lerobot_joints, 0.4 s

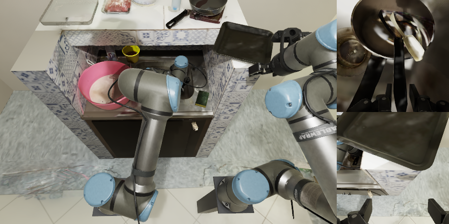R joints -72 -53 -112 -79 84 14, 367 -334 579, 48 2 -88, 3 -100 0, 88. L joints -107 -141 -81 -35 90 -35, 709 -74 93, 24 -7 -97, 30 -94 14, 31. Camera -116 42 1085, 53 -2 -85, -2 -100 2
{"right_j1.pos": -71.9, "right_j2.pos": -53.2, "right_j3.pos": -111.6, "right_j4.pos": -78.6, "right_j5.pos": 83.7, "right_j6.pos": 14.3, "right_grip.pos": 100, "left_j1.pos": -106.9, "left_j2.pos": -141.2, "left_j3.pos": -80.8, "left_j4.pos": -35.4, "left_j5.pos": 90.0, "left_j6.pos": -35.5, "left_grip.pos": 35}

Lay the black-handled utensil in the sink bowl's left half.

{"right_j1.pos": -71.9, "right_j2.pos": -53.2, "right_j3.pos": -111.6, "right_j4.pos": -78.6, "right_j5.pos": 83.7, "right_j6.pos": 14.3, "right_grip.pos": 100, "left_j1.pos": -106.9, "left_j2.pos": -142.9, "left_j3.pos": -79.9, "left_j4.pos": -34.5, "left_j5.pos": 90.0, "left_j6.pos": -35.5, "left_grip.pos": 31}
